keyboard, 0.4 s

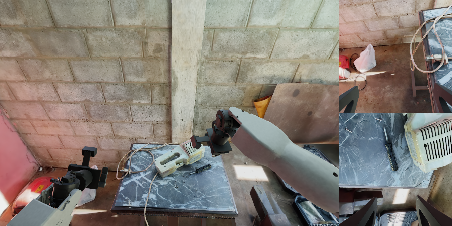R 176 530 478, -6 97 25, -16 -26 95, 47. L -303 568 407, -8 64 76, 99 17 -4, 89. Base. Camera 708, 0 58 82, 100 1 0

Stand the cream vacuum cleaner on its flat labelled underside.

R> a49 f2 w27 k2 q7 l4 x1 L> x1
